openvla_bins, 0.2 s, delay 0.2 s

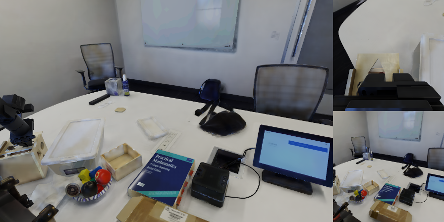R -593 157 758, -21 50 84, 92 -18 34, 0. Camera 587, -2 -89 -46

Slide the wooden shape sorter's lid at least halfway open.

127 125 130 132 127 129 0
